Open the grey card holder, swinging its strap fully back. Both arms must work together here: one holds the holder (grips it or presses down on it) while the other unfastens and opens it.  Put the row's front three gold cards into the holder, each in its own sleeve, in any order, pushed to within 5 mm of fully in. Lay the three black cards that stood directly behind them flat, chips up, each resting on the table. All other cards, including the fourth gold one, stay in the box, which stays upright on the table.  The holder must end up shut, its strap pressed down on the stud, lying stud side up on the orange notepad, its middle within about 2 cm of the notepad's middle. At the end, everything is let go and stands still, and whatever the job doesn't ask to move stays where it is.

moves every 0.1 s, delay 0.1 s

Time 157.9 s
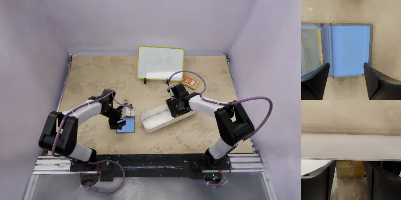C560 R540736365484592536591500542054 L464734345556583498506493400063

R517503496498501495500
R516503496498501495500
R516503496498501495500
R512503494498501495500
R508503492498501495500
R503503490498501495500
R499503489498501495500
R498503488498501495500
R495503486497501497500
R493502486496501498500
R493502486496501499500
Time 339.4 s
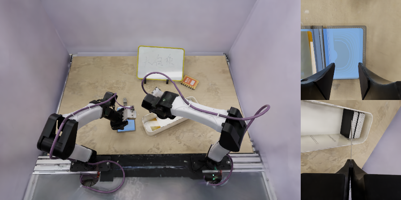C560 R535699349531573560556434551001 L466735344556583498510491401043

R477499488507494496500 L500496503491500498500
R476496490508495497500 L500496503489500498500
R468496487510492497500 L500494504486500498500
R475498488508493497500 L500495503489500498500
R475499489508493497500 L500495503489501498500
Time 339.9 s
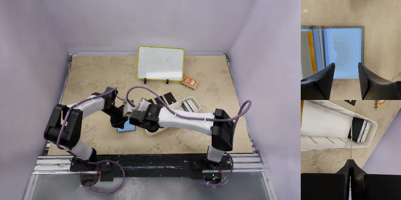C560 R522700342524569569545429555001 L466734344557581485511475404043

R474499492508493498500 L500495503489501497500
R465499490510491498500 L500493504486501497500
R473499491508492498500 L500494503490500497500
R473501491508492497500 L500494503490500497500
R472501493509492498500 L500494503490500497500
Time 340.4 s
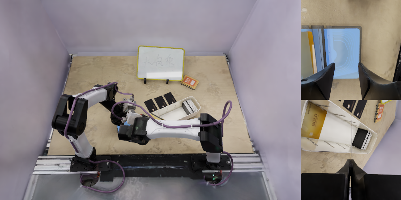C560 R511702336518564575536425556001 L466733345558577473510460409043

R463501491510490498500 L500493504487500497500
R472501493508492498500 L500494503491500497500
R470503493508491498500 L500494503491500497500
R469503495508490498500 L500494503492501497500
R460505493509488498500 L500494505490501497500
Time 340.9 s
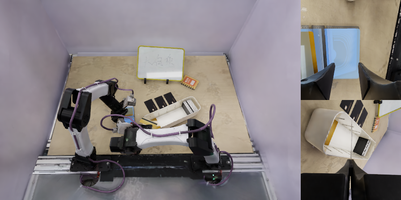C560 R499705332511559580527421554001 L466732346559572462510447416043

R468504494508490498500 L500494504492500497500
R467507495508490498500 L500494502496500497500
R467507496509489498500 L500495502
R459510495510487498500 L500496503
R467508496508490499500 L500496503
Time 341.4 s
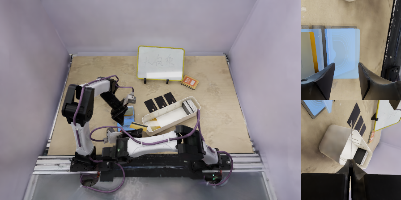C560 R488709328502554584516417553001 L466732347559568457509441420043

R467512496508489499500 L500496503
R467514498508489500500 L500496503
R474509501508491501500 L500496502
R482506501506494501500 L500497500
R492501503505498501500 L500498498
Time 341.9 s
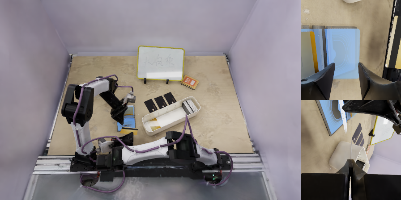C560 R477715325491550586507414550001 L466731348560568458508442419043

R499499504504500500500 L500498498
R501499504504500500500 L500499498
R501500504504500500500 L500499498
R502500504503500500500 L500499498
R503501503 L500499498
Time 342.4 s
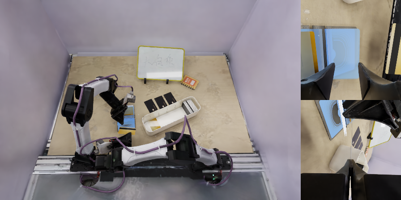C560 R475715325488547588507412548001 L466731348561568458508442419043

R503501502 L500499498
R503501501 L500499498
R503501500 L500499498
R503502500
R503501500
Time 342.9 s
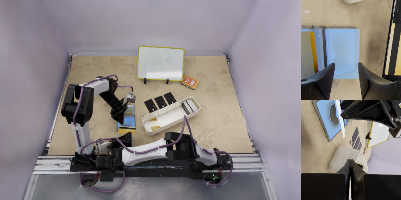C560 R475715325488545588508412546001 L466731348561567458508442419043

R503501500
hold
hold
hold
R499506499501496498500
R497513499502492497500
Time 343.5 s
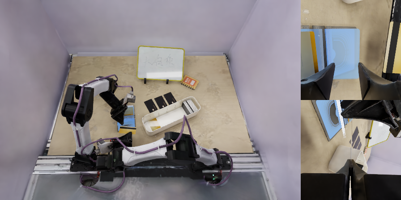C560 R475716326489545589507411546001 L466731348561567458508442419043

R495518498504487496500
R488514496505486500500
R481500495504488507500
R475491495502492512500
R475488497502496514500
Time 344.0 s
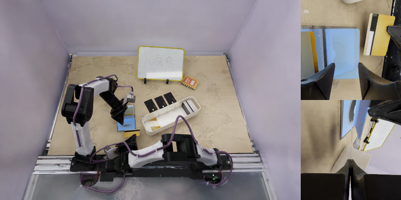C560 R479727326485545588486411543001 L466731348561567458508442419043

R479490498501499513500
R484494498501500511500
R487497498501500510500
R487500499501500509500
R488502499501500508500
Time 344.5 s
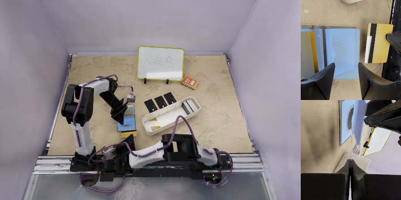C560 R475727326480544588490410543001 L466731347561567458508442419043

R490502499501500507500
R492502499501501506500
R493502499501501505500
R493502499501501505500
R493502499501501505500
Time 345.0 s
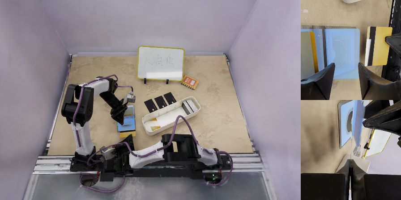C560 R474727326478543588492410543001 L466731347561567457508442419043

R493502499501501505500
R494502499501501505500
R494499499501501505500
R495497499501501504500
R496496499501501504500
R497496499
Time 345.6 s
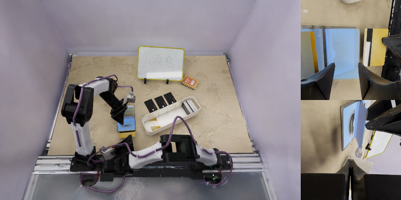C560 R474729326478543588494410542001 L466731347561567458508442419043

R497496499
R498497499
R499498500
hold
hold
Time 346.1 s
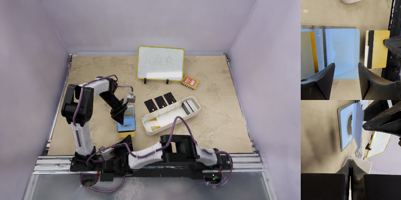C560 R473728325477541588497409542001 L466731347561567458508442419043

hold
R500504508
R500507516
R500509525
R503511532500499497500
R505511533499499496500
R503510528499499496500
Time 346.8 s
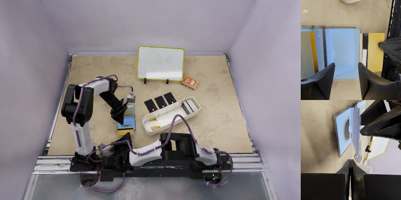C560 R472729332478539589499408540001 L466731347561567458508442419043

R500507516498498497500 L500499500500500500513
R499507509497497497500 L500498500500500500513
R501507505497497498500 L498494500500500500513
R502508504497498497500 L497489502
R503509502497498497500 L491483504501500500506
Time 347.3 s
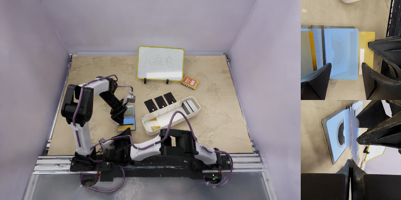C560 R471728336477539589499408539000 L466730347561567457508441420057

R504509502497498497500 L485479508
R504507502497498497500 L471481510
R503504503498498497500 L459485509
R501500503 L464492505502502501500
R499494504 L472496513509504502482
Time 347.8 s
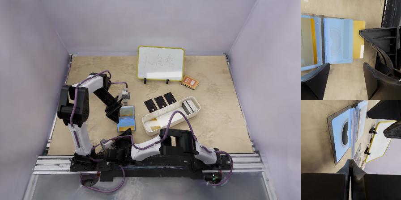C560 R472731336477541588495409541001 L459724348563566459511440421062

R499491504 L482499523517506503482
R499487507 L486500533524506503469
R498483510 L488502541528505503481
R497480514 L490505548530504503469
R496476518499501503500 L492508552531503504482
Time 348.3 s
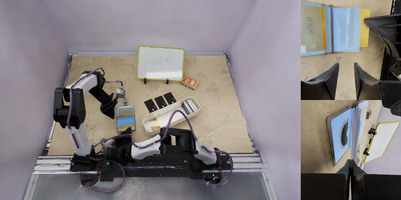C560 R472731338478542588492409541001 L454722354561573469510454412022

R493474521499500504500 L495511553531502504478
R491472522500500506500 L498511554532502504490
R488472523500499507500 L502512549530502504495
R486473522501499507500 L504512545527501504500
R486475519501499507500 L505511540523501504500
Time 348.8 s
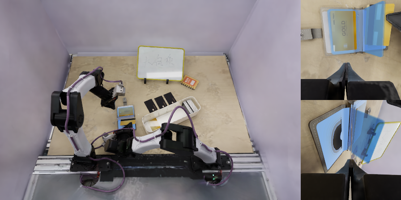C560 R473730346480544588490410542001 L454725366559580491509482402000

R487477517501499507500 L503508532517500504500
R487479515500499508500 L500504526513499503500
R487480514500499508500 L497502520510499503500
R488481514501500508500 L497502515507499503500
R489481511501500507500 L497502513506499502500
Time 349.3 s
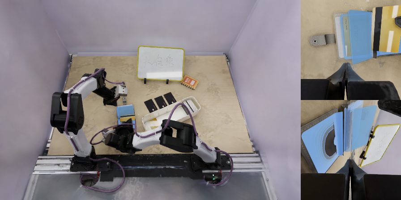C560 R472730351479544587490410543001 L455726371558582499509492401000

R489482508501500507500 L497502512506500502500
R489484502499500507500 L498502511505500502500
R489486497498500507500 L498501507503500502500
R489486496497500506500 L499501504
R491487497497500506500
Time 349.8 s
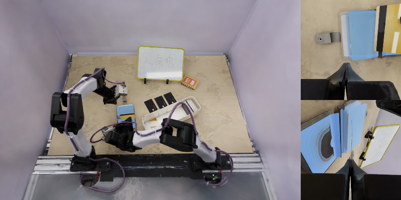C560 R471729352479544587491410543001 L454727374556583503510497400000

R493487499498501505500
R494488499498501505500
R494487499499501505500
R493487499499501505500
R494487500499500505500
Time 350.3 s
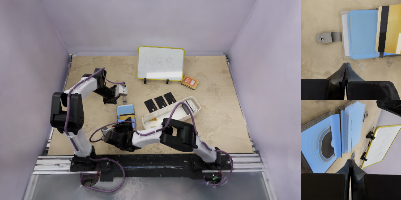C560 R471729352479545587493411545001 L454727374556583503509498400000

R496489500500500504500
R498492499
R499493499
R500495500
R500497500
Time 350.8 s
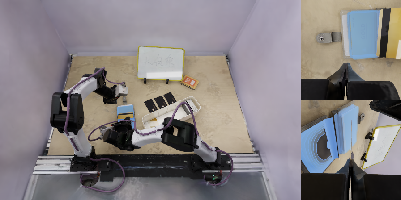C560 R470726352477545586496411545001 L454727374556583503509498400000

hold
hold
hold
hold
hold
hold
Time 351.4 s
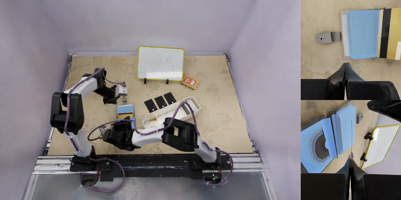C560 R470726352477545586496411545001 L454727374556583503509497400000

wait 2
R502501499500496499500 L511506502500498499500
R503502499500493499500 L520511504500496499500
R503502499500493499500 L520512504500496499500
R500502499500495500500 L520516505500495500500
R496503500500497502500 L515518504500494500500
R497506500 L514518504500493501500
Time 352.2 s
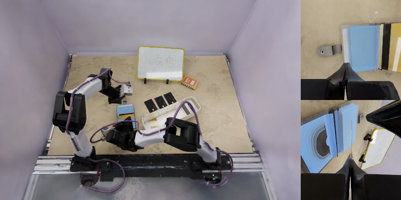C560 R471726351474545585493411545001 L461728375557582504511497401000

R499508500 L511517504500494501500
R500508500 L508516503500495502500
R501508500 L503517503501496502500
R502509500 L499518502501497502500
R502509500 L498517501
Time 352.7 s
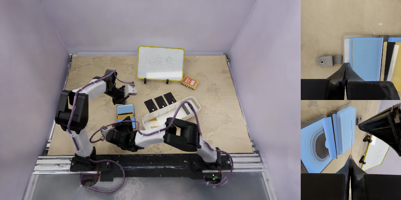C560 R470726351472544585495410544001 L466731376557582506516497401000

R502508500 L498517502
R501505500 L498517501
R500504501 L497516500
R500504501 L497513499
R501503501 L497510500
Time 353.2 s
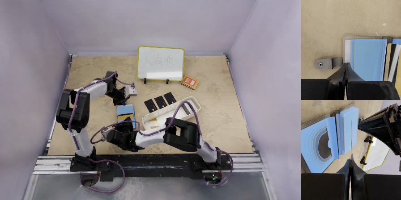C560 R470727351471545585494411545001 L466734377557582507517497401000

R501503501 L497509500
R501503501 L497509499
R501503500 L497509499
R501503500 L497508499
R500503500 L498505500
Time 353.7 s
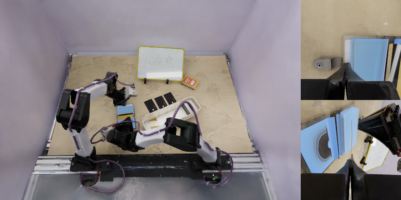C560 R470727351471545585494411545001 L466736376556582507517497401000

R501503500 L499502501
R501503500
R501503500
R501502500
hold
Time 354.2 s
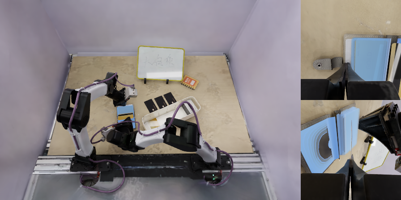C560 R470727351471545585493411545001 L465737377555583508517498402000

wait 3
R500501501500501499500
R500501502500503499500
R500503502
R499503502
R497500502
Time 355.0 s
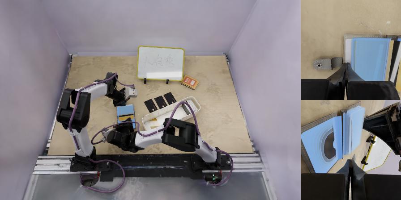C560 R471730351473546585491411545001 L465737377555583508517498402000

R497499502500502503500
R497501502500502503500
R497502502500502503500
R497502501500502503500
R496499501501502503500
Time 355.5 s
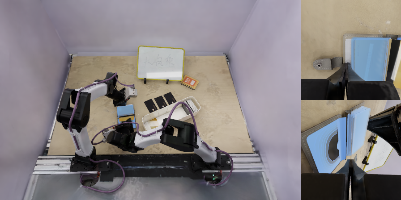C560 R471732351474547584490412546001 L465737377555583508517498402000

R496495501501502504500
R496494502501501504500
R496493502501502504500
R496493502501502504500
R496494501501501504500
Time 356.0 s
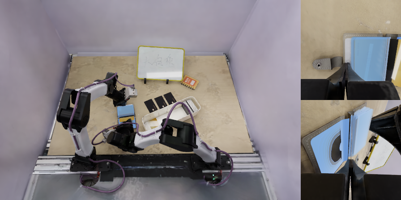C560 R471733351474547584491412546001 L465737377555583508517498402000

R496493502501501503500
R497494502501501503500
R497494501
R499496501
R500497501
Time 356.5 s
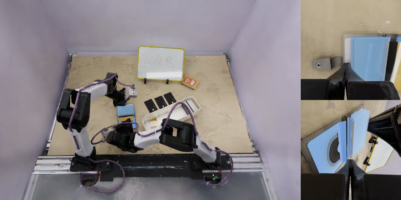C560 R470732351473546585493411546001 L465737376555583508517498402000

R501498500
hold
R501498501
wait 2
R501498499
R502498497500499500500
R502496496
R502494496
R503491498
R504489499
R504488501
R504487503
R504488504
R503489504
R503491504
R502492503
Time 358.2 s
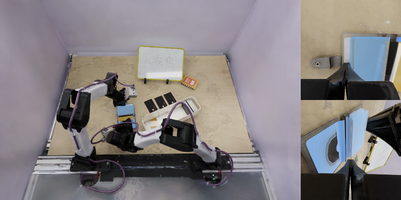C560 R470731351473545585494411545001 L465737376555583508517498402000

R502492502
R501492501
R501492501
R501492501
R501492501
R501492501
R502494501
R501497500
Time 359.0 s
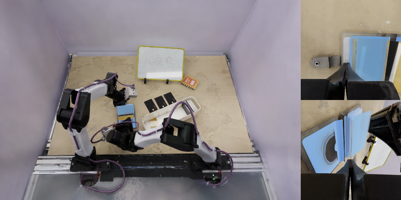C560 R470730352473545585494411545000 L465737377555583508517498402000

hold
hold
hold
hold
R501501497
R501501494
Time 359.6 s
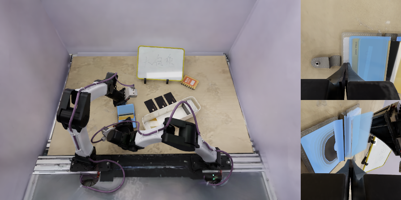C560 R470729352472545585493411545000 L465737377555583508517498402000

R501501491
R500501487
R501501487
R501500487
R502496488
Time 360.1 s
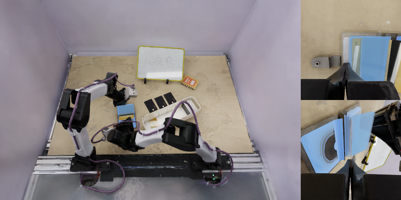C560 R471729351472546585494411546000 L465737377555583508517498402000

R502494489
R503495493
R503496495
R502501495500501497500
R502503495500501497500
